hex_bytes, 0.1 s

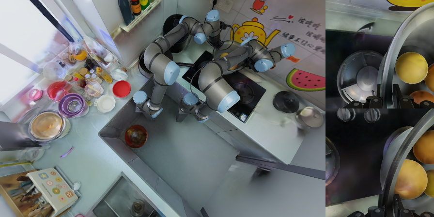R 630 886 588, -19 93 31, -71 -35 61, 16. L 432 889 755, 45 89 -1, 71 -36 -61, 17. Camera 1161, -2 97 26, 100 2 0

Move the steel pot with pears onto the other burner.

7F57CD7CC800800800FEA80D8487FB8077F87FDFF1
